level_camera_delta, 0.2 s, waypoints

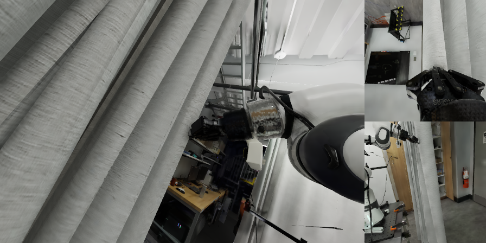R -8 -39 370, -74 49 46, -52 2 -85, 6. Camera 495, -9 -19 98, 91 -42 0

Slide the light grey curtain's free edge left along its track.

R493492493498505501495
